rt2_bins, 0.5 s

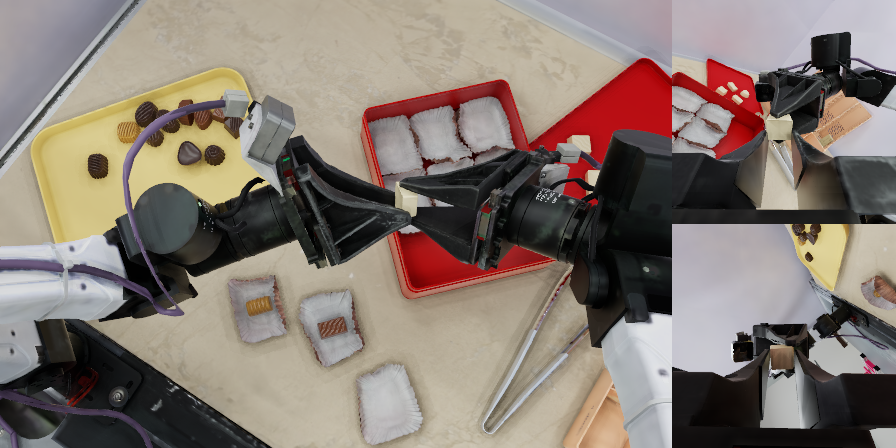R 338 26 222, -3 92 -39, -57 -34 -75, 26. L 319 41 223, 77 -63 14, -55 -54 64, 27. Camera 153 -2 751, 22 14 -96, 53 -85 0

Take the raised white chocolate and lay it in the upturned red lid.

0 128 127 129 128 128 128 199 128 128 128 128 128 128 140
